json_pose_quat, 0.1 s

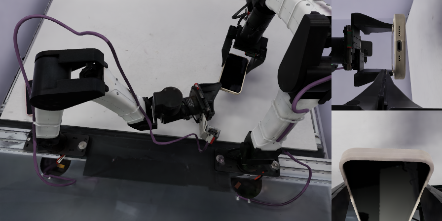R 292 -250 124, -4 6 -100, -25 -97 -5, 75. L 191 -188 144, 41 -91 -6, -3 5 -100, 0. Camera -149 -63 699, 41 4 -91, 10 -99 0
{"right": {"position": [0.292, -0.250, 0.124], "rotation": [0.029, -0.992, 0.123, 0.026], "gripper": 0.075}, "left": {"position": [0.191, -0.188, 0.144], "rotation": [0.140, -0.156, 0.711, -0.671], "gripper": 0.000}}

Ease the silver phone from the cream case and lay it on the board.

{"right": {"position": [0.291, -0.251, 0.123], "rotation": [0.028, -0.992, 0.121, 0.028], "gripper": 0.035}, "left": {"position": [0.192, -0.187, 0.144], "rotation": [0.136, -0.159, 0.710, -0.672]}}
